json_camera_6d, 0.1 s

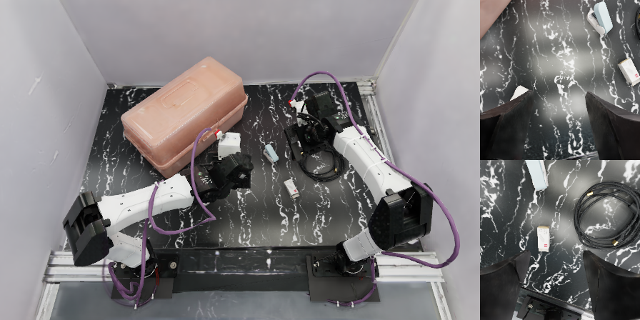R 201 -28 924, -20 10 97, 91 -36 23, 71. L -19 39 893, 17 -34 93, 99 6 -16, 67. Camera 953, 0 -50 -87
{"right": {"position": [0.201, -0.028, 0.924], "rotation": [-0.372, -0.928, 0.018, 0.906, -0.359, 0.225], "gripper": 0.071}, "left": {"position": [-0.019, 0.039, 0.893], "rotation": [0.002, -0.940, -0.342, 0.985, 0.061, -0.161], "gripper": 0.067}}

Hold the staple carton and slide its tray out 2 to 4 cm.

{"right": {"position": [0.197, -0.018, 0.932], "rotation": [-0.370, -0.921, 0.121, 0.918, -0.342, 0.203], "gripper": 0.062}, "left": {"position": [0.005, 0.049, 0.897], "rotation": [-0.025, -0.949, -0.316, 0.991, 0.019, -0.136], "gripper": 0.062}}
